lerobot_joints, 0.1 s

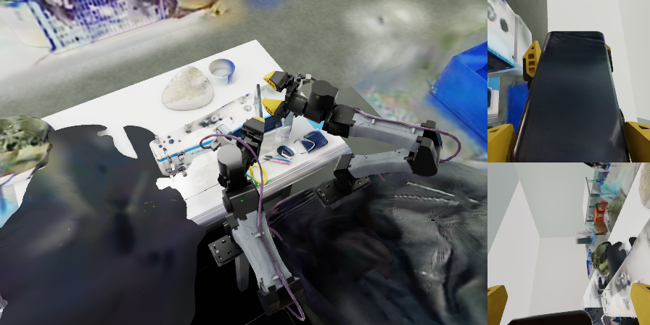R joints 35 48 38 9 6 90, 283 -34 340, 88 48 -2, -1 -1 -100, 93. L joints -5 20 39 -21 49 -84, 157 72 349, 59 -81 -3, -4 -7 100, 80. Camera -317 379 1100, 46 -25 -85, -48 -88 0
{"right_j1.pos": 34.5, "right_j2.pos": 47.8, "right_j3.pos": 37.6, "right_j4.pos": 9.3, "right_j5.pos": 5.8, "right_j6.pos": 89.9, "right_grip.pos": 100, "left_j1.pos": -4.8, "left_j2.pos": 20.1, "left_j3.pos": 38.7, "left_j4.pos": -21.5, "left_j5.pos": 49.0, "left_j6.pos": -83.6, "left_grip.pos": 86}

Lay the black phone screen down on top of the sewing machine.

{"right_j1.pos": 38.0, "right_j2.pos": 48.5, "right_j3.pos": 38.5, "right_j4.pos": 9.2, "right_j5.pos": 11.6, "right_j6.pos": 90.5, "right_grip.pos": 100, "left_j1.pos": -3.4, "left_j2.pos": 21.7, "left_j3.pos": 36.5, "left_j4.pos": -16.5, "left_j5.pos": 50.6, "left_j6.pos": -87.6, "left_grip.pos": 70}
